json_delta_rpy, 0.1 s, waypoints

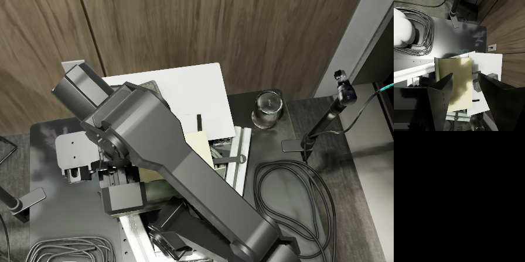R 104 98 247, 27 27 -92, 95 5 30, 39. Camera -196 -1 904, 44 -6 -89, -13 -99 0

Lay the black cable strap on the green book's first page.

{"arm": {"position": {"x": 71.9, "y": -59.5, "z": -31.5}, "rotation": {"roll": -12.2, "pitch": 11.4, "yaw": -1.4}}}
